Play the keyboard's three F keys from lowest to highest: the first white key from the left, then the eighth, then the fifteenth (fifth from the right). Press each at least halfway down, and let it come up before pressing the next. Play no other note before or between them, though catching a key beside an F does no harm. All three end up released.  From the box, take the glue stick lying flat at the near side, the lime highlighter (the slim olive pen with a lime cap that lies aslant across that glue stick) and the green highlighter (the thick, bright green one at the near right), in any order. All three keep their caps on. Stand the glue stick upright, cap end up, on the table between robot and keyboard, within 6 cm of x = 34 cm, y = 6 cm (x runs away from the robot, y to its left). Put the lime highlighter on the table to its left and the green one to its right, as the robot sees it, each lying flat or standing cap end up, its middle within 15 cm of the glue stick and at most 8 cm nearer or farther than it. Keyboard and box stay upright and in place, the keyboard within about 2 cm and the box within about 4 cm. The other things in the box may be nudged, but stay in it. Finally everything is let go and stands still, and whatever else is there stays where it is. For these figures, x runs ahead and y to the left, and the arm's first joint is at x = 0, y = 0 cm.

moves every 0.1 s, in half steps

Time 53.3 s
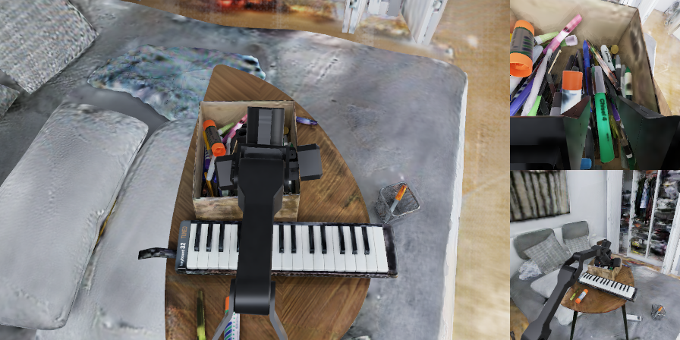C556 R507683373510577563599484504031

R505494491
R498496501
hold
R501496502
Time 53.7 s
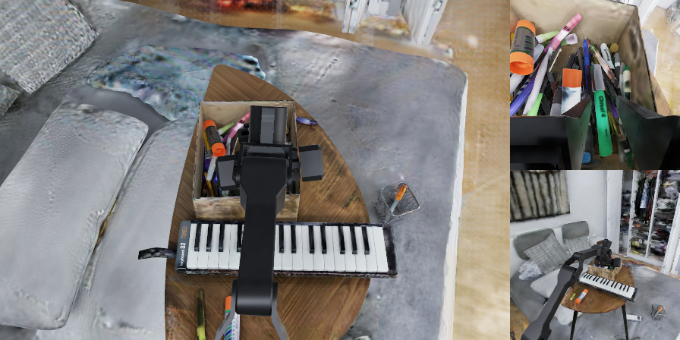C556 R507683373509577563599485504030

R501496502
R502496499
hold
hold
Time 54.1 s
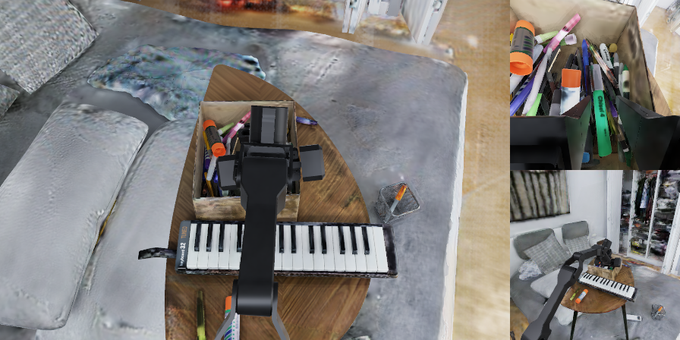C556 R507683373509577563599485504030

hold
hold
R498506501500504500489
R501514502500508500489
R498520501498508501500
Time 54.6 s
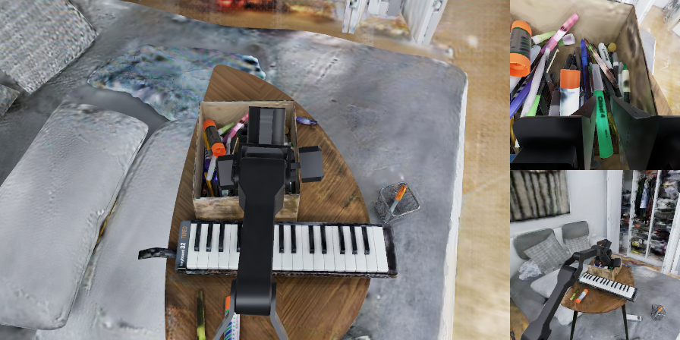C556 R507683373511577563599485501017

R501524497496506500500
R503524496494502501500
R503520496
R500512500
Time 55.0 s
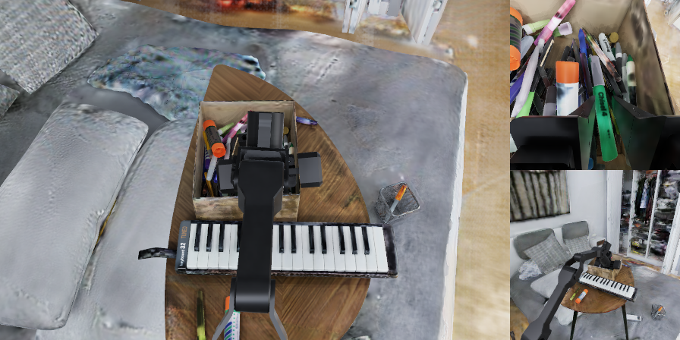C556 R507688373512579560599485499020

R500506500
hold
hold
hold
R497504499
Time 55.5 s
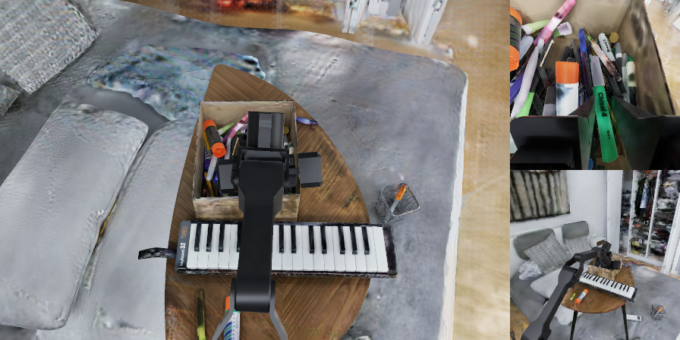C556 R508688373512579561599485499020

R499506498
R497508499498500501495
R499504498498500501495
R499504498498500501494
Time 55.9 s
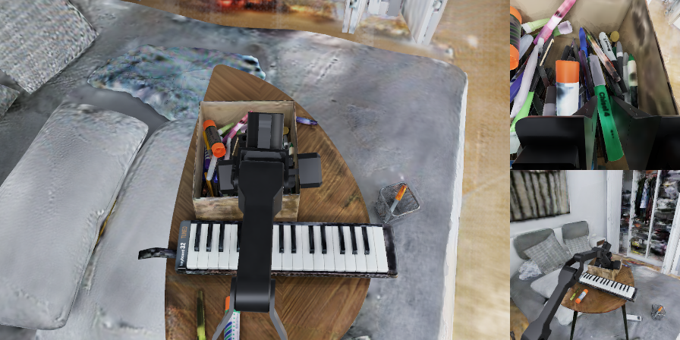C556 R507688373512579560599485499015

R500502500500500500495
R498502501500500500495
R499504498500500500507
hold
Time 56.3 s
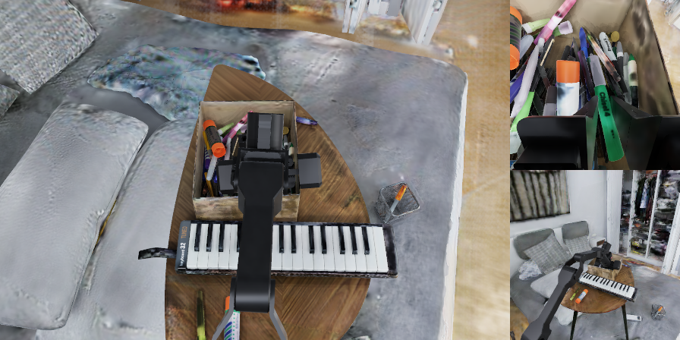C556 R507688373512579561599485499013

hold
hold
hold
R500492500
R501482502502500499500
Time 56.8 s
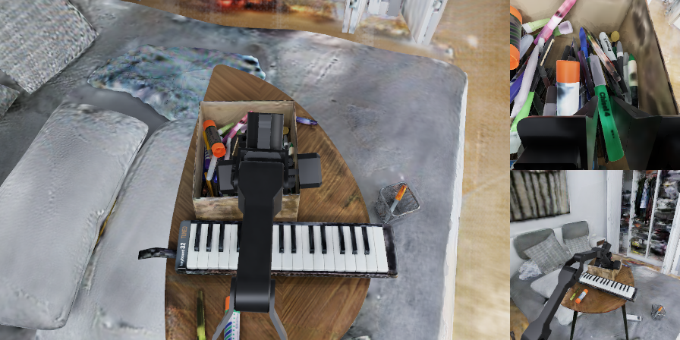C556 R507688373512579560599485499013

R498466501506500499500
R500450500508500498500
R499428498512500497500
R500414496514500498500
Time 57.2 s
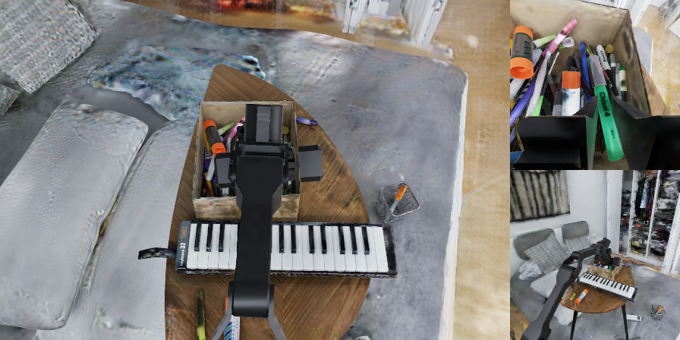C556 R507679372513576564599484499013

R500414496517500498500
R499420498516500497500
R502452499510500497500
R500480500
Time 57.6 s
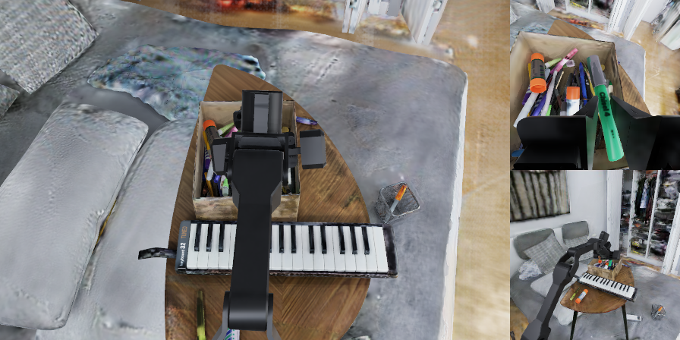C556 R507667372514570570599483497013

R500494500
R502494499
R501492502
R501492502
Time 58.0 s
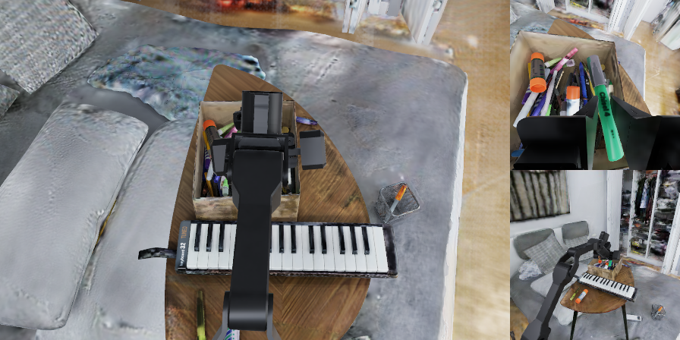C556 R507667372514570570599483497013

R500492500
hold
hold
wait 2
R497500470496512506500
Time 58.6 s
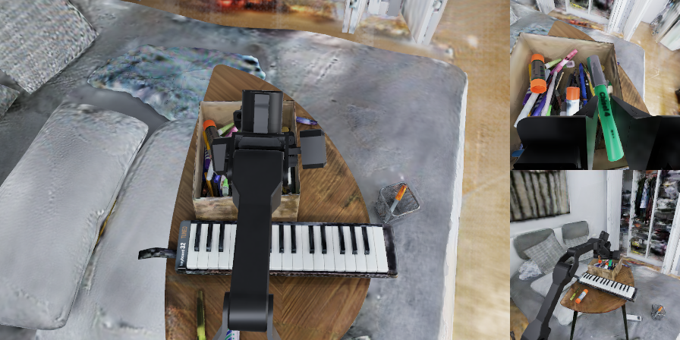C556 R507667371514571569599483497013

R498502441492522511500
R499510401488532517500
R500514376486534518500
R498530361485530516500
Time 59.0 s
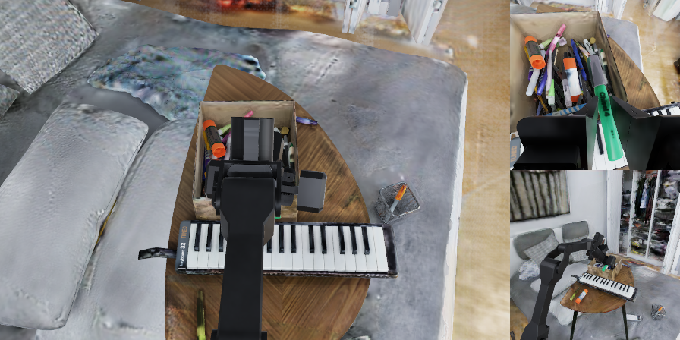C556 R506668354520576561597491480013

R497536360487526515500
R497542360490520511500
R497544360494518510500
R496544362495516507500
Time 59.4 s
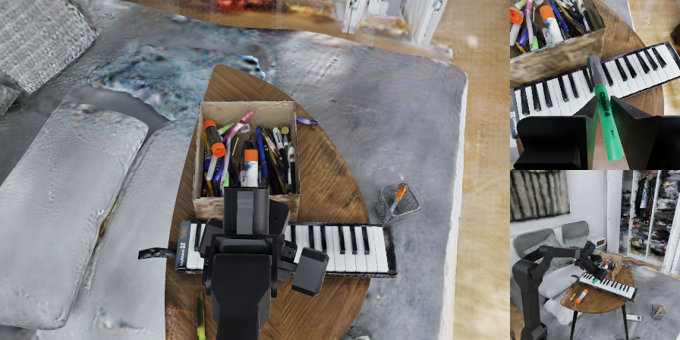C556 R506675322523582552593497464013

R497546364493516508500
R497560388495514507500
R498574412495510504500
R500584449
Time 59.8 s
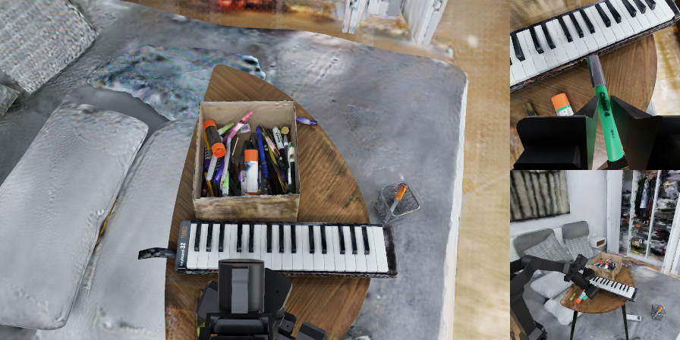C556 R505687301524585547590499456013

R499588474
R500568491
R502546495
R500520500
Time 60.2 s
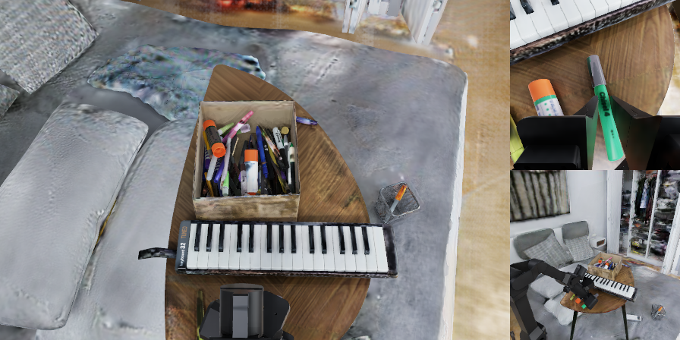C556 R505699299524585547590499456013

R500508500
R500502500498500501526
R499502498498500501526
R500500500500500500516
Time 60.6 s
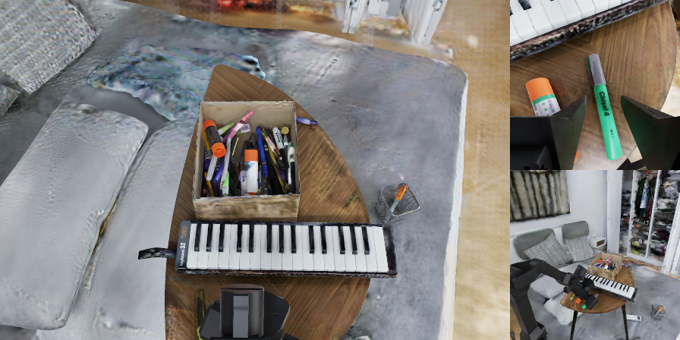C556 R505699299524585547590499456041

hold
hold
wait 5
R496484495490496503509
R493470490480490505509
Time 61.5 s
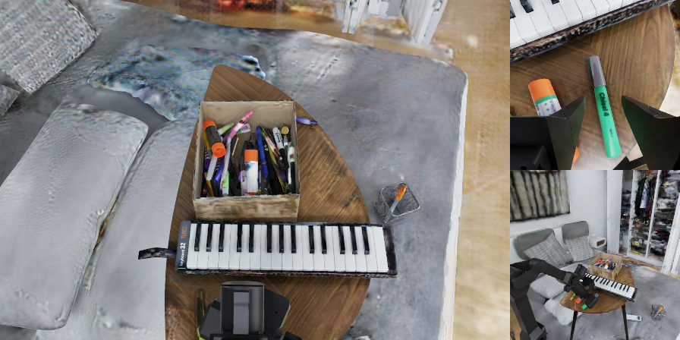C556 R505697299523587544590498457047

R481468493466482508505
R469476500454476511500
R456486506446472513500
R454494506443470514500
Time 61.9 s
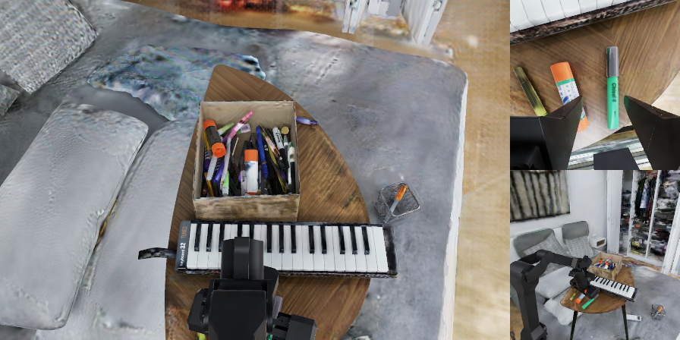C556 R499693298512597521596494471050

R452496507441470515500
R453494509441470515500
R459494507451474513500
R465496506458478509500
